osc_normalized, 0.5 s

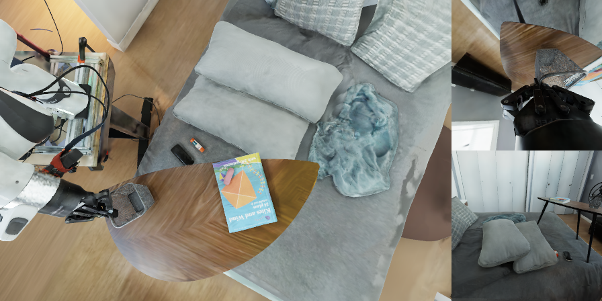R 427 -457 90, 37 -41 -84, 85 52 12, 5. Camera 742 -342 622, 0 13 -99, 100 2 0

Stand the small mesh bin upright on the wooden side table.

[0.000, 0.003, -0.084, 0.000, 0.000, 0.000, 1.00]
